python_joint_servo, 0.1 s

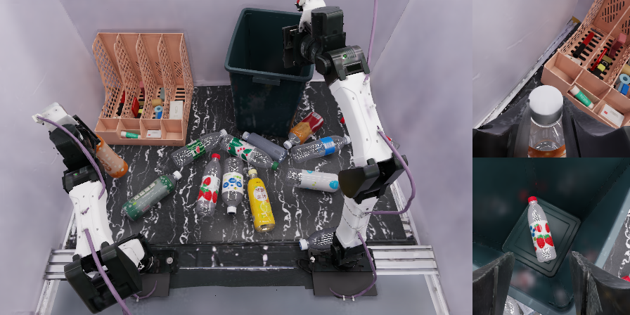R joints 17 110 134 -50 0 0, 491 -153 402, 87 25 -42, 29 -96 3, 53. L joints 25 58 46 -1 -6 -10, 315 474 271, 82 54 -21, 57 -81 15, 28. Camera -179 4 954, 51 1 -86, 0 -100 -2
right.servo_j([0.295, 1.913, 2.337, -0.869, 0.006, 0.002])
right.gripper.move(0.053)
left.servo_j([0.444, 1.015, 0.810, -0.025, -0.113, -0.173])
left.gripper.move(0.028)

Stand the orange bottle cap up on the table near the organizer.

right.gripper.move(0.054)
left.servo_j([0.504, 1.092, 0.725, 0.326, -0.027, -0.019])
left.gripper.move(0.000)
